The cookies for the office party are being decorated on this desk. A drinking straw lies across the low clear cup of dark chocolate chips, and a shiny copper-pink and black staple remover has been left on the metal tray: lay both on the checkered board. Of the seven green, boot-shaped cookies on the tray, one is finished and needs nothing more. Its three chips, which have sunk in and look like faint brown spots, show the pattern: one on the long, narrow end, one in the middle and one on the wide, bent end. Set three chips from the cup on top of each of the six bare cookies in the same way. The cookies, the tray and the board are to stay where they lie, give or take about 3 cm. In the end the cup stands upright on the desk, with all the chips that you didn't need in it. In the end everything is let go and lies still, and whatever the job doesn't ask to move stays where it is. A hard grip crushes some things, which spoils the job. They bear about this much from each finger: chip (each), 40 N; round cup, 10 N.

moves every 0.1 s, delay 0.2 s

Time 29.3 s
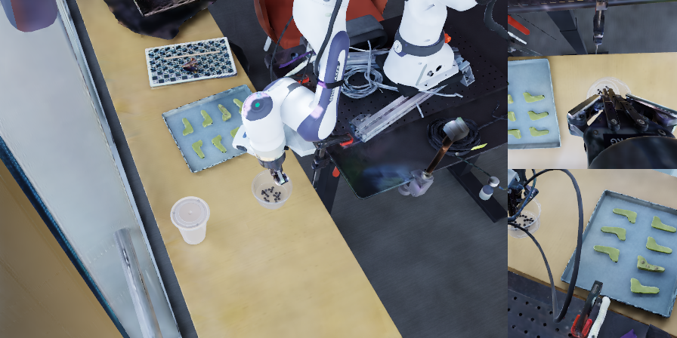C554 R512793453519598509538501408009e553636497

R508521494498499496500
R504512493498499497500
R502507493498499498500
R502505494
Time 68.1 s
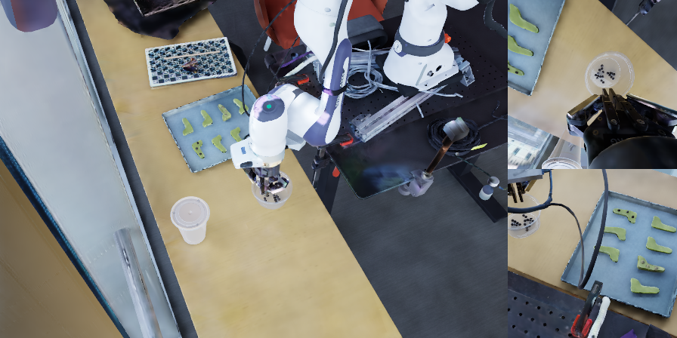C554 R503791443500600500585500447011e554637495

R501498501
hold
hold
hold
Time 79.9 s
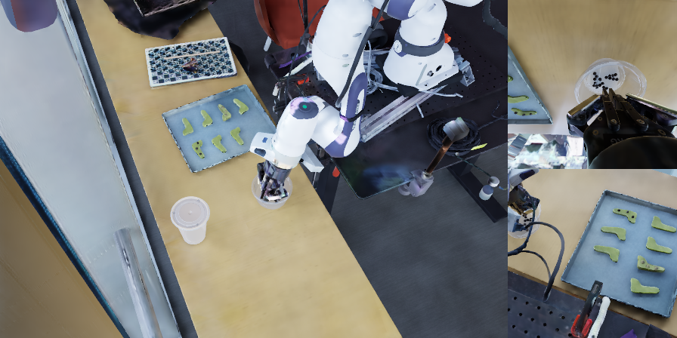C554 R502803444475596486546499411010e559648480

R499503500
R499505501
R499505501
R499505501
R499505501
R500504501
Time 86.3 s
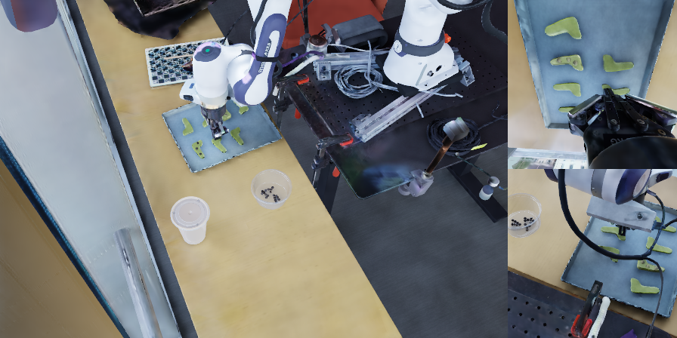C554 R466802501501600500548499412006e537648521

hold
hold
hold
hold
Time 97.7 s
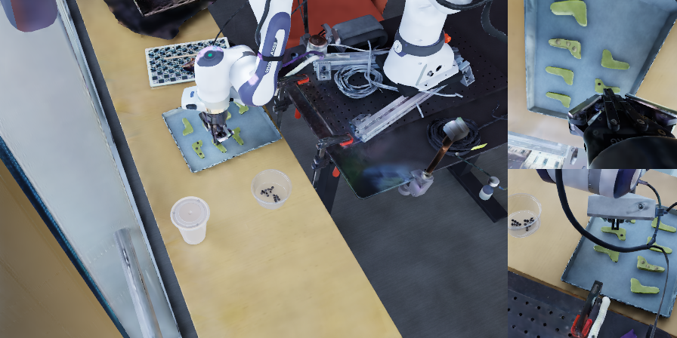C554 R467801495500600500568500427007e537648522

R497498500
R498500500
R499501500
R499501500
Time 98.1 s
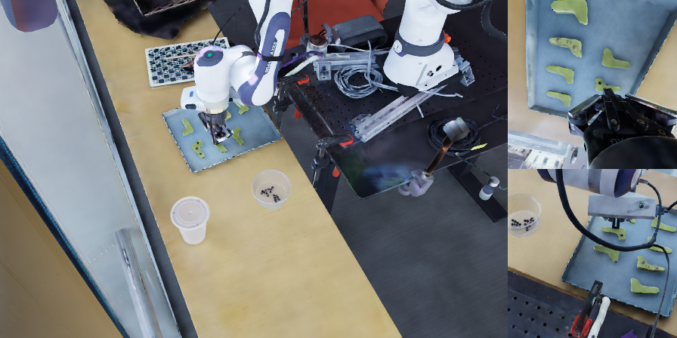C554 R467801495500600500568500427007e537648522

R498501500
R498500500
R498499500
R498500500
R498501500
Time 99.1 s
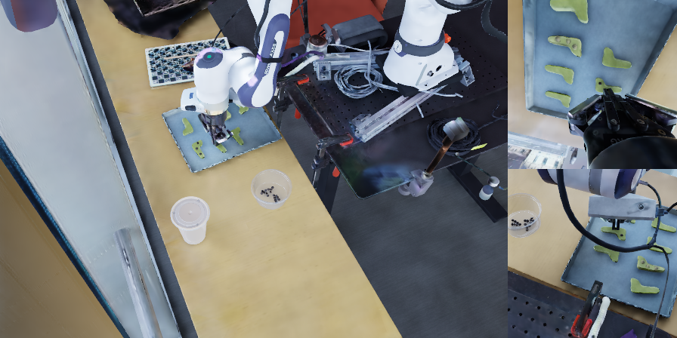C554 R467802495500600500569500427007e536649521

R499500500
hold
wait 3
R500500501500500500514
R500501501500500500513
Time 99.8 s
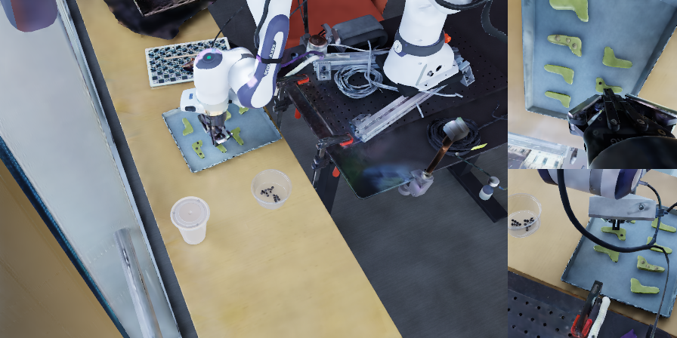C554 R467803495500600500569500427007e536649521

R500500501500500500512
hold
R501493501
R502486501
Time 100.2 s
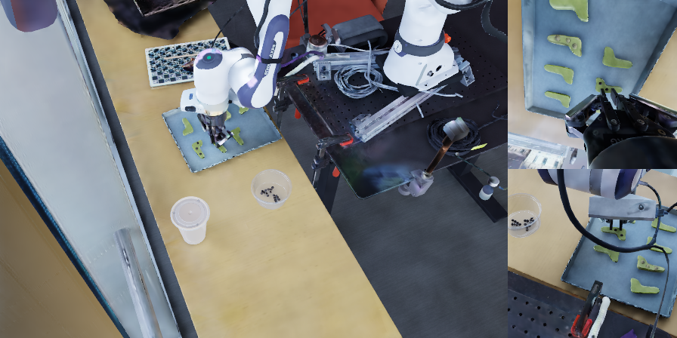C554 R467803495500600500569500427020e536649521

R503477500
R504467499
R516456487500492499493
R530447475500484498493
R548453460501471497495
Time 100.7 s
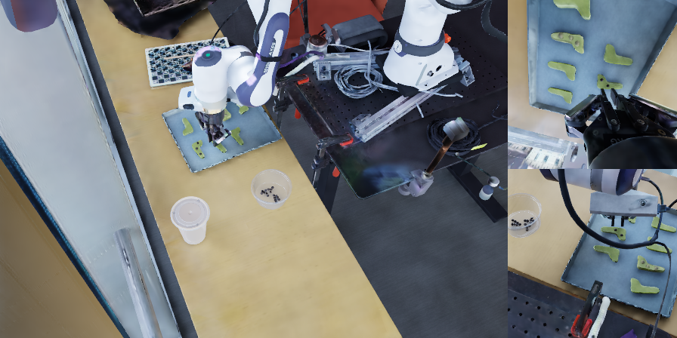C554 R464798493498600499570501428017e538646521

R559461451502462497500
R564474449502456497500
R564484450503453498500
R561489452503452498500
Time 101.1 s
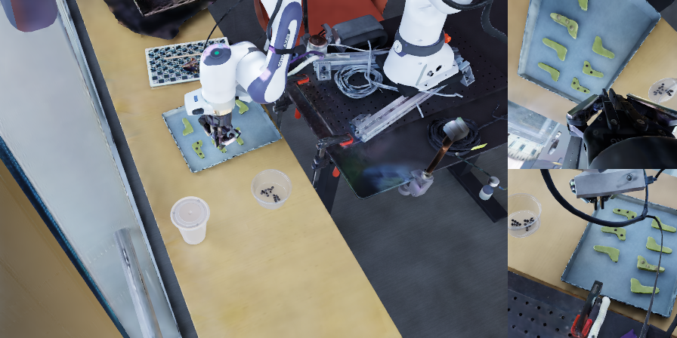C554 R475788477498600498589501455012e542639519

R558491452502451499500
R556491450502454499500
R556490448501457500500
R549492455502469500500
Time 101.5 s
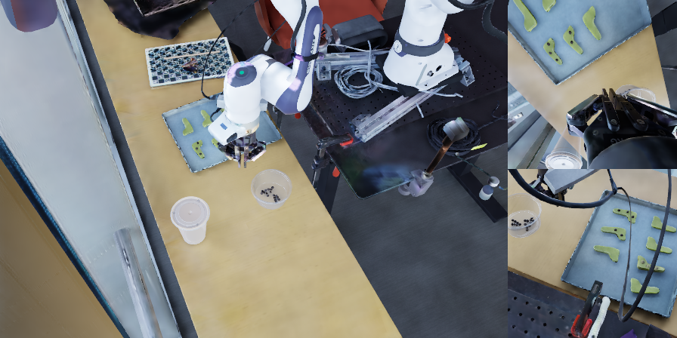C554 R491788460500600498600500503012e545636514

R542495462502480500500
R530499477502490500500
R520503488502495500500
R511505498
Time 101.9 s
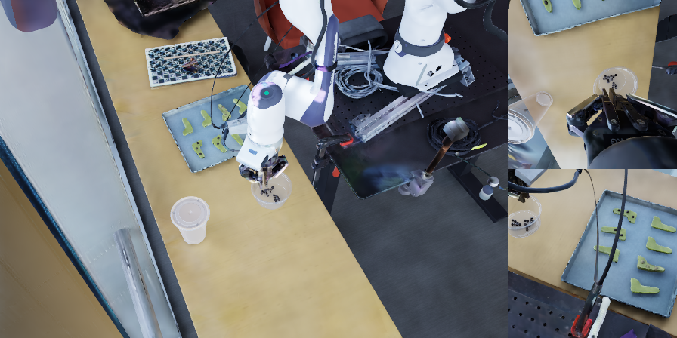C554 R504788445500600498596500529012e547636508

R506507504
R503506505
R502505504
R501503501
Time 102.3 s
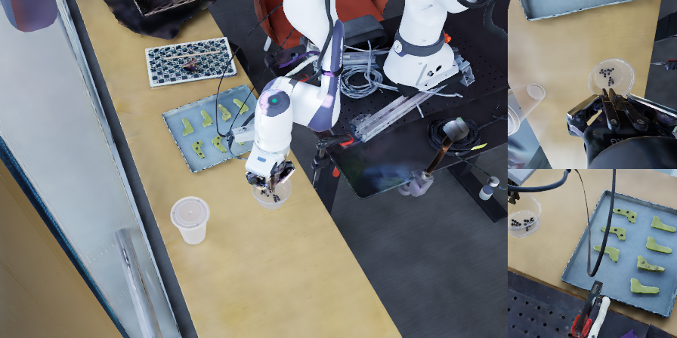C554 R506790444501600499595499532012e548637506

hold
hold
hold
hold
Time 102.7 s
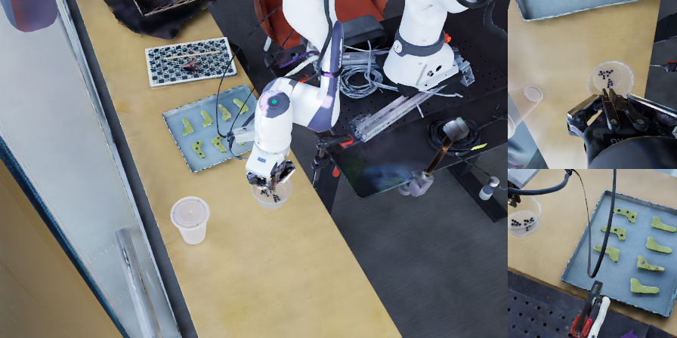C554 R507791444502600500595499532012e548637506

hold
hold
hold
hold
R500498501
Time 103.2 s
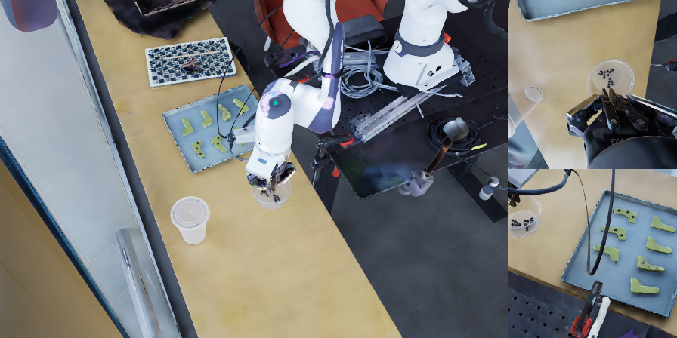C554 R507791444501600500595499531012e548637505

R500498501
R500498501
R500498501
R500505509
R500513517
R500520516
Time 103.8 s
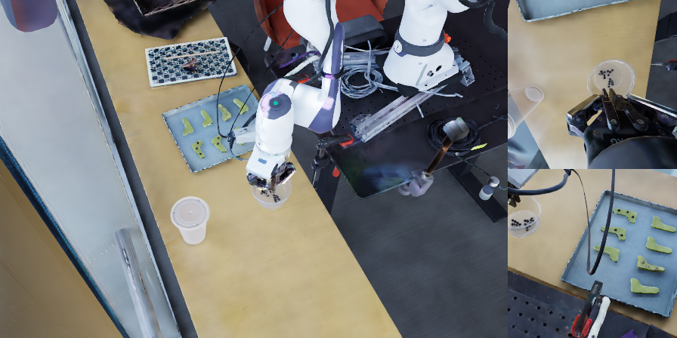C554 R506791444500600500595500531012e548638505

R503525511
R504528504
R504529498
R501524496
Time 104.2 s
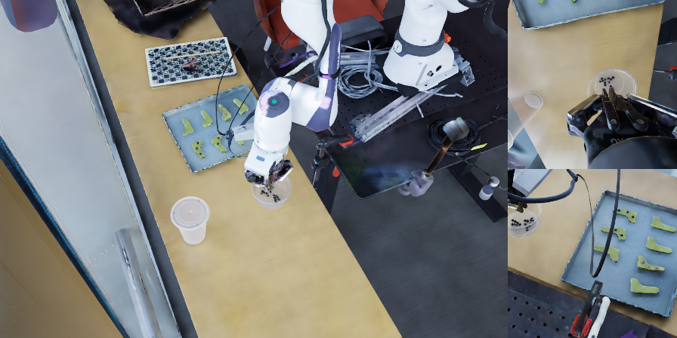C554 R506796449500600500595500531012e546640505

R498520494
R497514495
R498510496
R499507497
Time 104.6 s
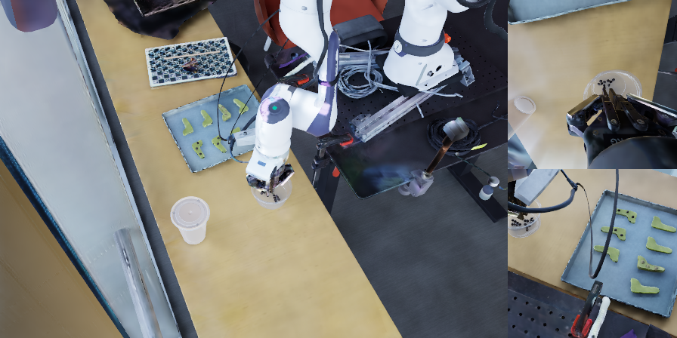C554 R506800448500600500595500531012e545643504

R499506498
R500507498
R500508498
R500509498
R500509498
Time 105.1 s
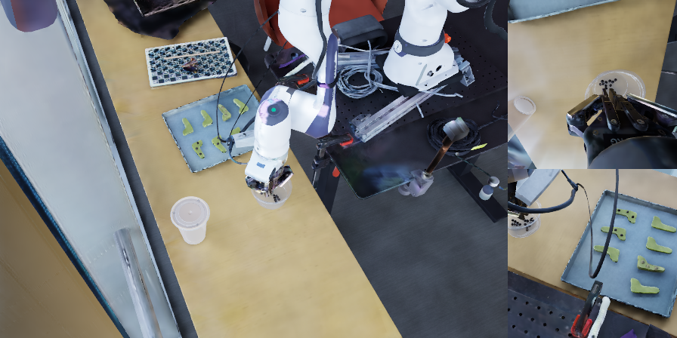C554 R506801448500600500595500531012e545644503

R500508498
R500506498
R500505498
R500504498
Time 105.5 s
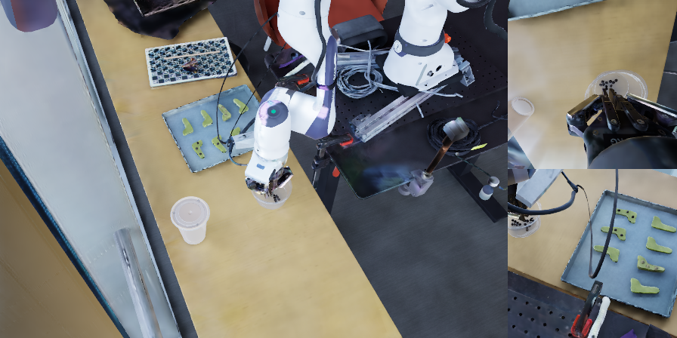C554 R506803448500600500595500531012e544645503

R500506499
R501507499
R501507499
R500506499
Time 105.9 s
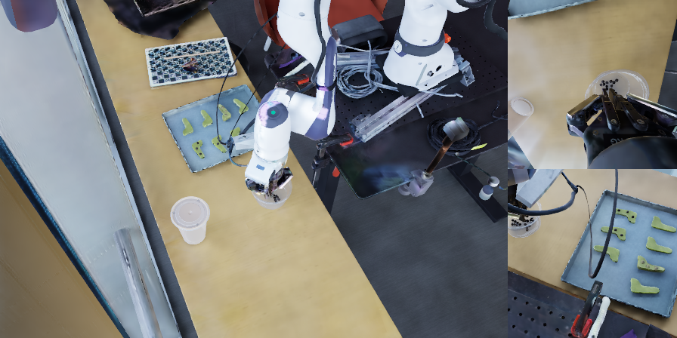C554 R506803448500600500595500531012e544646502

R500505499
R500504500
R500504500
R500503500
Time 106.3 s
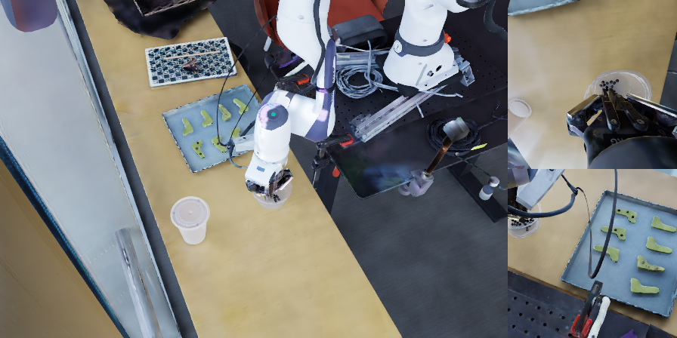C554 R506805448500600500595500531012e544647502

R500502499500500500488
R500501499500500500488
R500501500500500500492
R500501500500500500494
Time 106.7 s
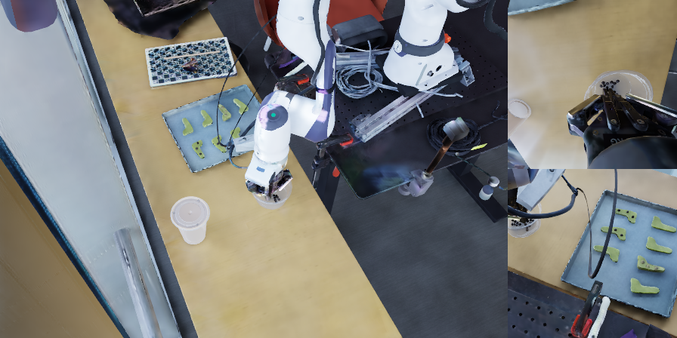C554 R506805448500600500595500531006e544647502

R500501500500500500494
R500501500500500500494
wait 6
R500500500
hold
hold
hold
hold
hold
R501493501
R502486501
R502473501
R503461502
R497441511
R493426523
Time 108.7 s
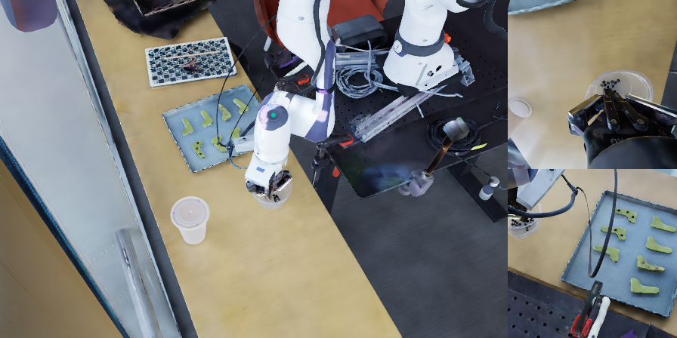C554 R505803447499600499595501531006e544645503

R479437548
R467454569502499498494
R460474582502498497494
R458489584502498496494
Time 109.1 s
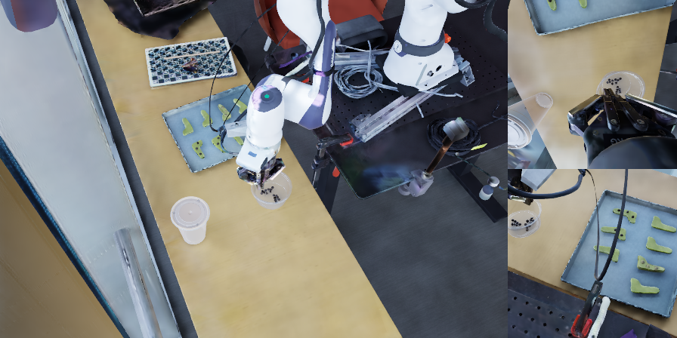C554 R495789453497600498595503530006e545638511

R459498579501498496494
R457502571501498496494
R463516555500498496494
R469529541500498496494
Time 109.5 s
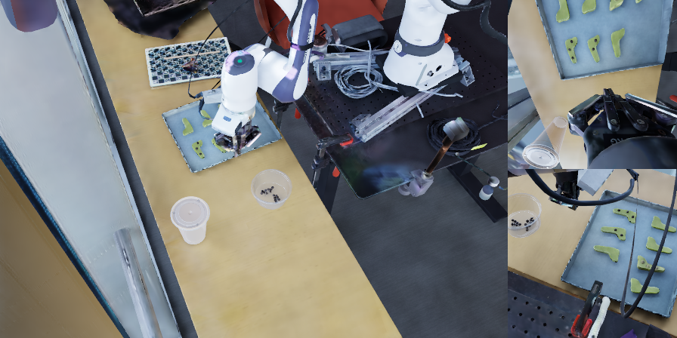C554 R480788479497600500596503529006e542637524

R482534522499498496494
R492534508499498496494
R497524499499498497494
R498514496499497498494
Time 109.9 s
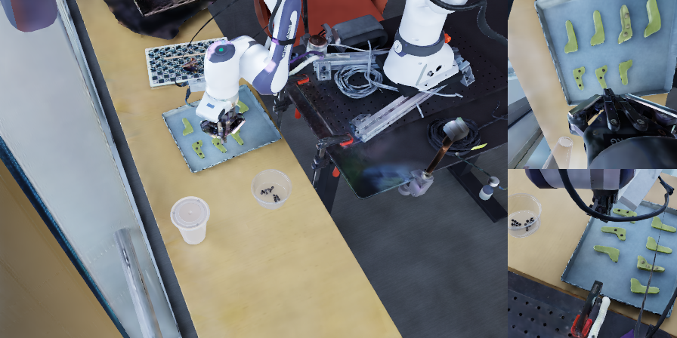C554 R472796491499600500596501529006e538643530

R498505497
R498499498
R498496499
R499495499
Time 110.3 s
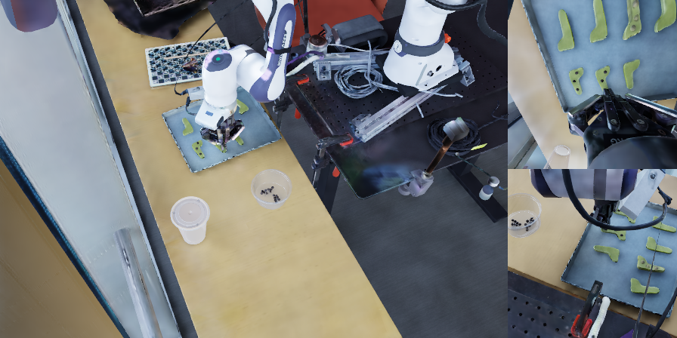C554 R472801490500600500596500529006e536648530

R499496500
R501498500
R501500500
R502501500
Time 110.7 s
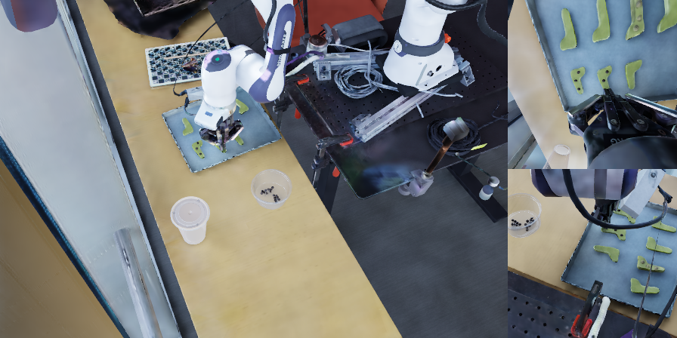C554 R471801490500600500595500531006e535648530

R502501500
R502502500
R502502500
R502502500
R501503500
R501504500
R501504499
R500505499
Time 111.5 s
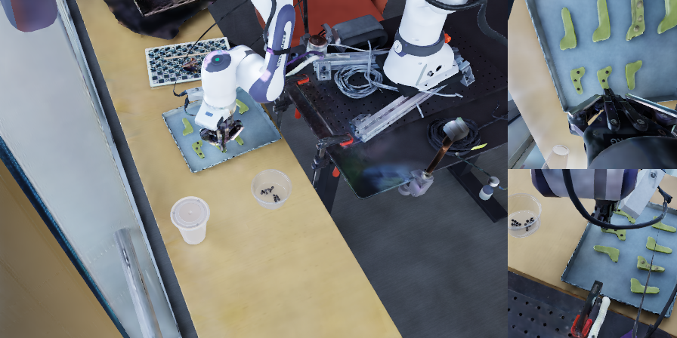C554 R472802490500600500595500532006e535649530

R500504499
R499503499
R499502499
hold
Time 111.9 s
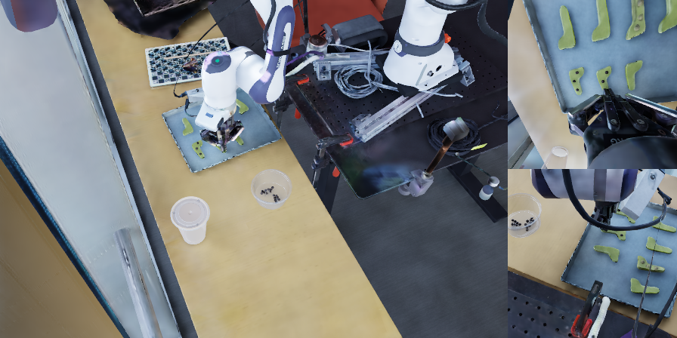C554 R472803490501600500595500532006e535649529

hold
hold
hold
hold
R500501499500501500514
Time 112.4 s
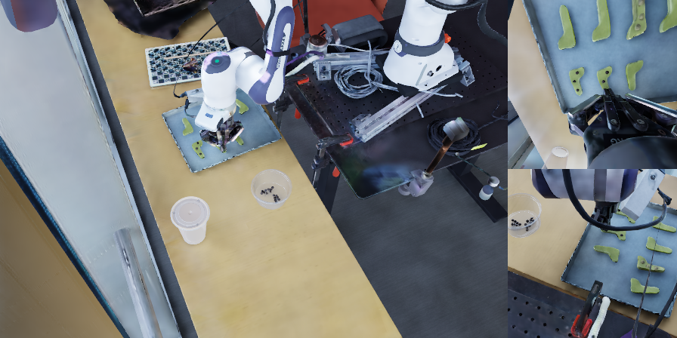C554 R472803490501600500595499532006e535650529

R500501500500500500514
R500500500500500500513
hold
R501492500
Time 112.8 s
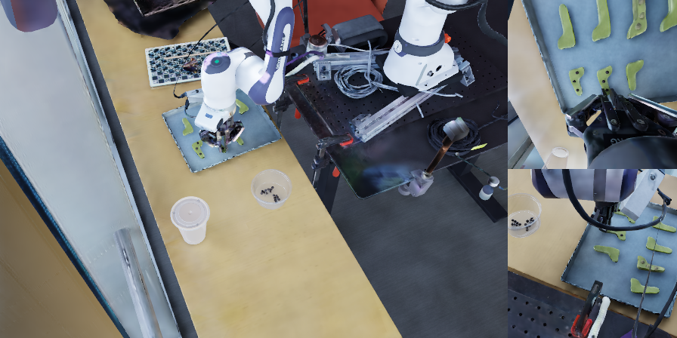C554 R472803490501600500595499531020e535650529

R502485501
R503475500
R504466499
R518453485500499500490
R534445474501499499490
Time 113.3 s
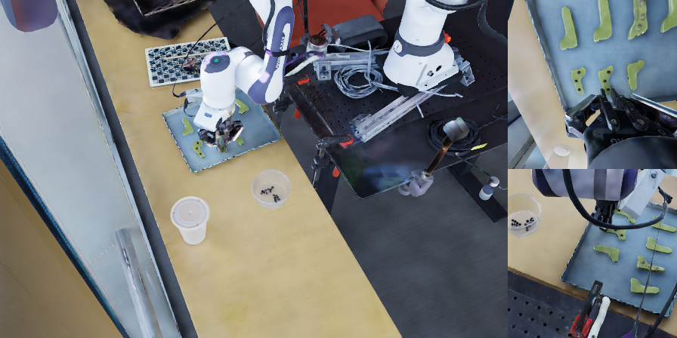C554 R470801489499600499595501531020e536648529

R553452458502497498494
R566462448503497497500
R573475442504497497500
R574483440504498498500
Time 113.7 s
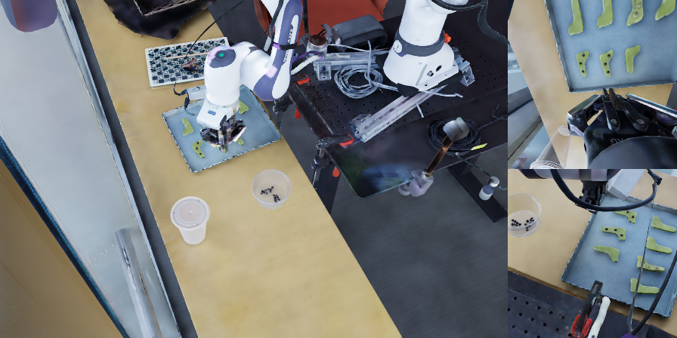C554 R477790476498600497594503535010e540640524

R571488441503498498500
R567489443503498499500
R557491452
R548493460
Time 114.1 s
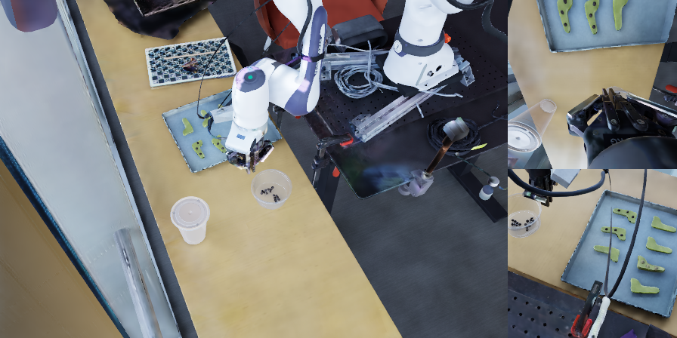C554 R498788454501600498592500539011e546636513

R534497476
R522501488
R511503500
R505506505
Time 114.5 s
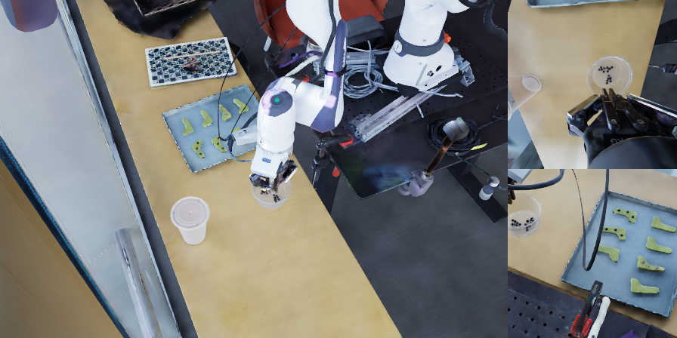C554 R510788441502600499591499541011e549636505

R503506507
R502505506
R502503504
R502501503
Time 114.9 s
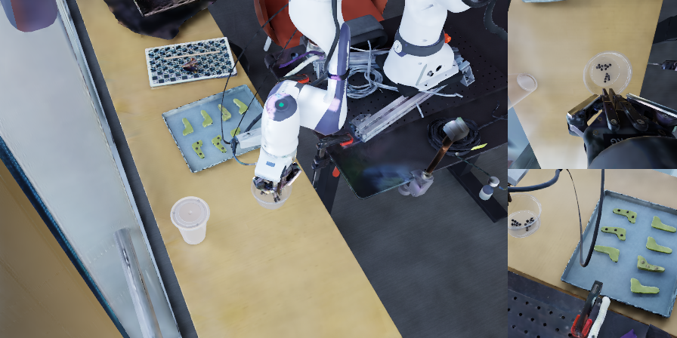C554 R511790441502600499592498540011e550636503

R502499502
R501499502
R501499502
R501499502
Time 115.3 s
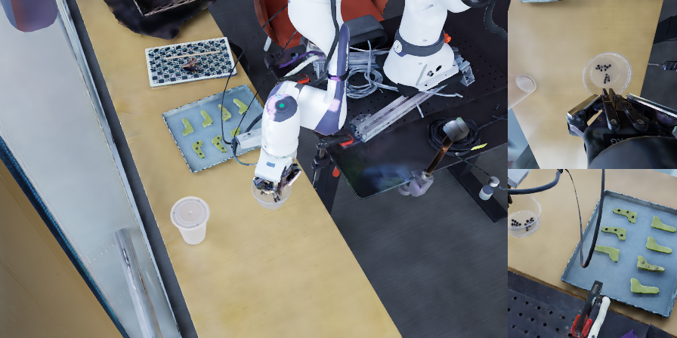C554 R511791442501600500592499540011e549637503

R501499502
R502499502
R502499502
R501498501
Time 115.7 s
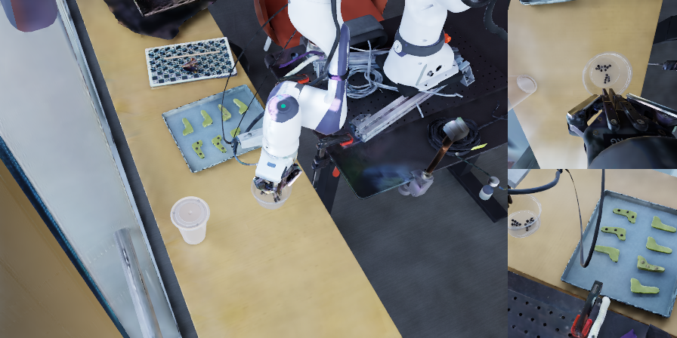C554 R511791442501600500592499539011e549637503

R501498501
R500498501
R500498501
R499503502491500497500
R499509503483500493500
R499517506476499490500
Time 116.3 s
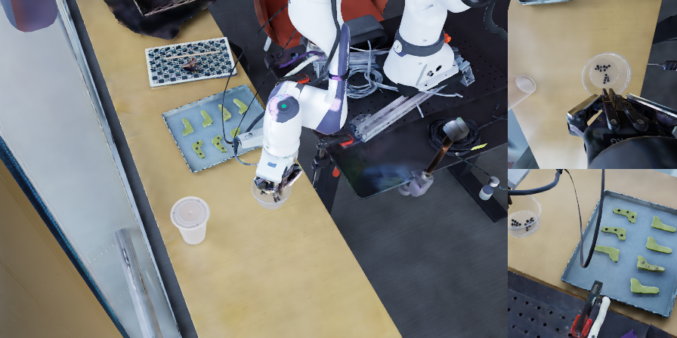C554 R511791441501600499592500539011e548637506

R498525507472499487500
R498529501478500489500
R500530492484500493500
R501524483490500496500
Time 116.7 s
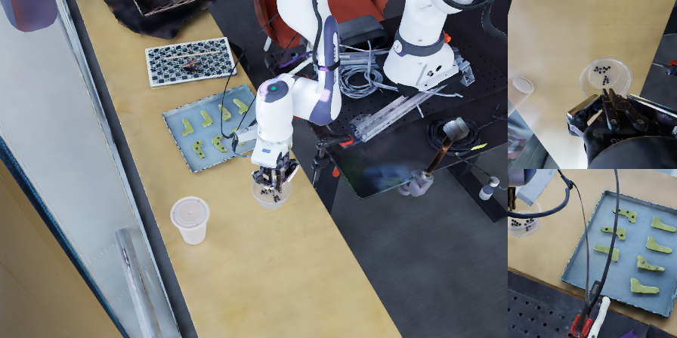C554 R511795446509597479592500539011e541642517

R502516477494499498500
R498508478497498499500
R494504484
R493502488
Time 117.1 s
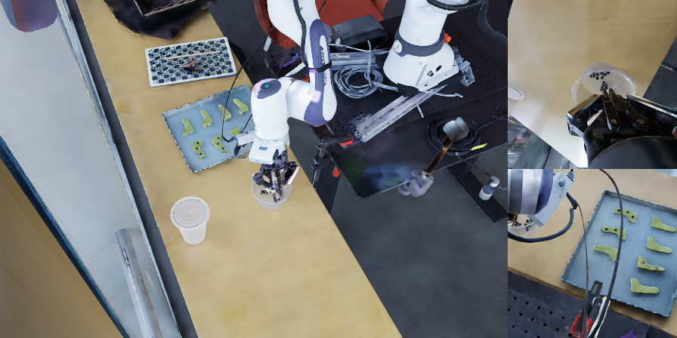C554 R513801445513595472592499539011e536650523

R493503491
R494505493
R495506494
R498507495
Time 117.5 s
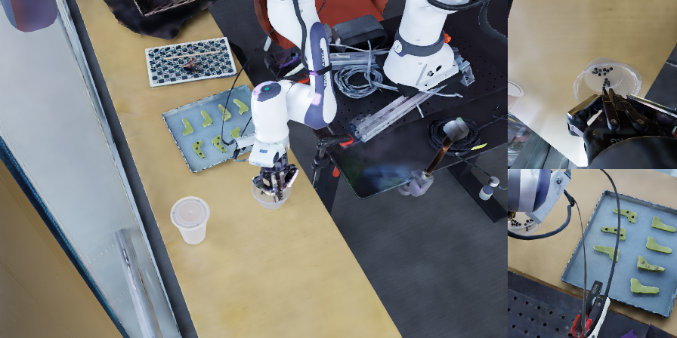C554 R512801443512595472592500539011e535651522

R499507497
R499506497
R499504498
R499503498
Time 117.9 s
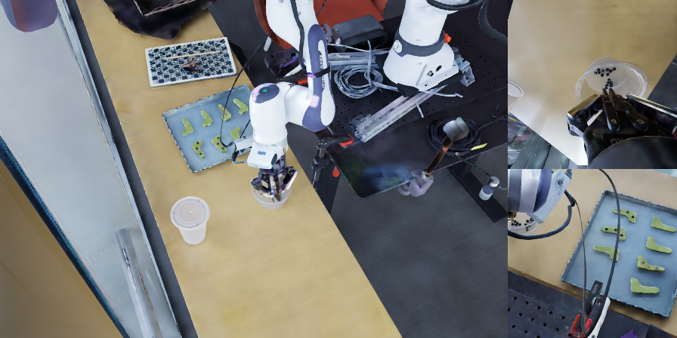C554 R512802443512595471592500539011e535652522

R499503498
R499504498
R499505498
R500506499
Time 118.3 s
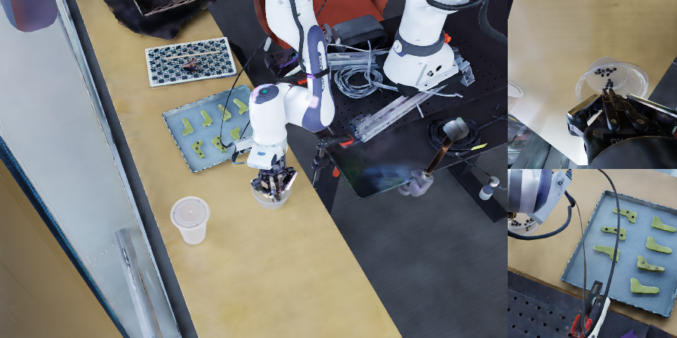C554 R512803442512595471592500539011e535653522

R500507500
R500506500
R499506500
R498505500
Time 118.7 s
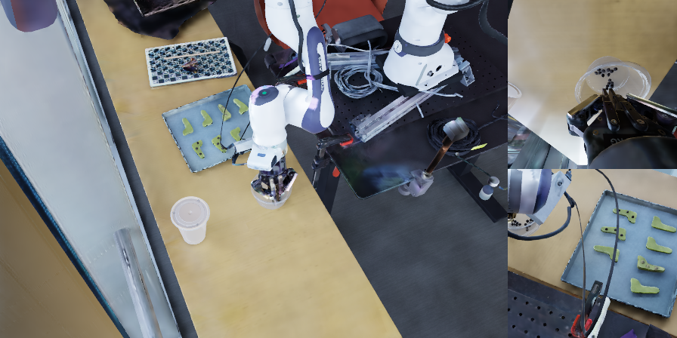C554 R512804442513595471592500539011e534654522

R498504501
R498504501500500500490
R499503501500500500490
R499503502500500500493
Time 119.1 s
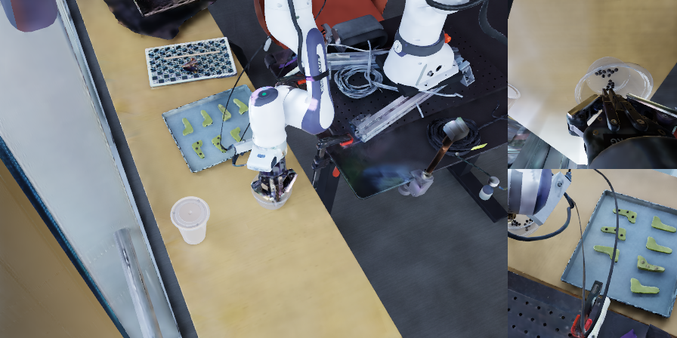C554 R512804442513595471592500539008e534654522

R499503502500500500495
R499503501500500500495
R499502501500500500495
R499502501
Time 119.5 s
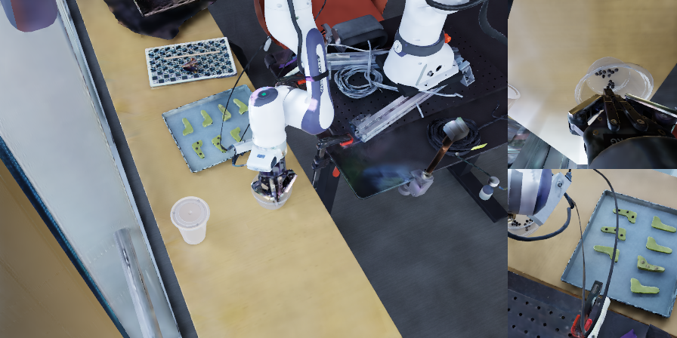C554 R512804442513595471592500539006e534654522

R499502501
R499502501
R499502501
R499502501
R500501501
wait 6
R500493502
R501486503
R501474504
R500461505
R496441516
R494425528502499500495
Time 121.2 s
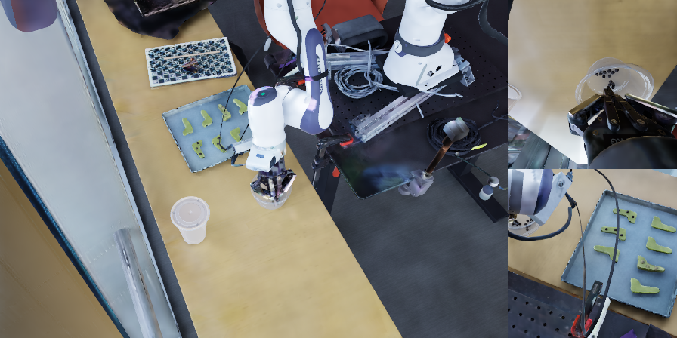C554 R510803442512595470592500539006e535652524

R487435555506499501495
R482452577510499503495
R480471591514499504495
R480483593516498505495
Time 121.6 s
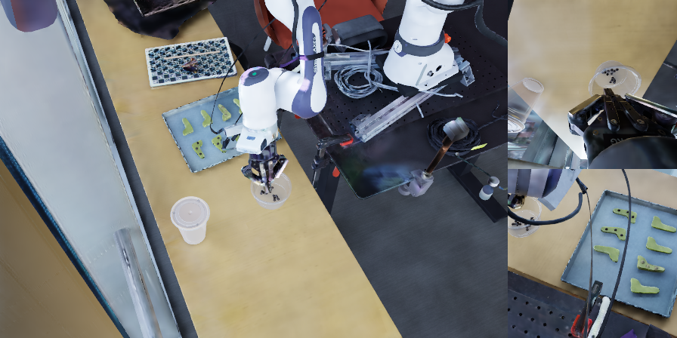C554 R502790451511595471593501538006e537644532

R478488592518498506495
R476489590519498507495
R475490587518498506495
R473491585516498506495
